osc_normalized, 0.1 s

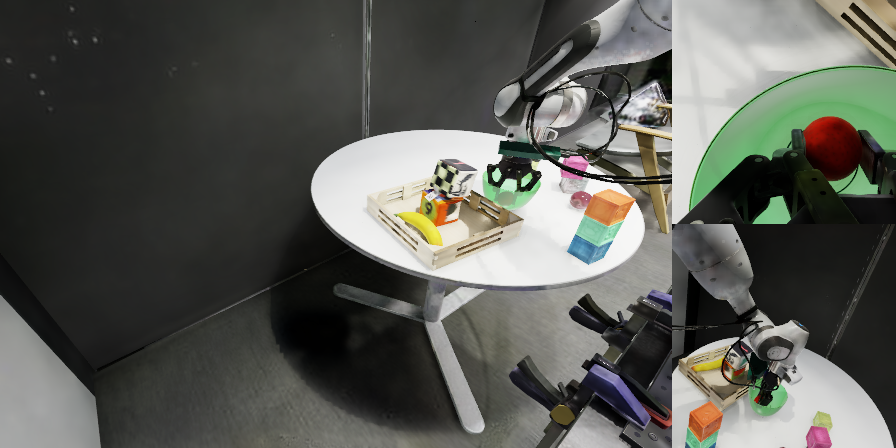R 589 -312 31, -7 13 -99, 88 48 0, 43. Camera 215 545 525, 67 -47 -57, -59 -81 -4

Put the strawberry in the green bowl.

[0.006, 0.000, -0.003, 0.002, -0.006, 0.002, 0.81]
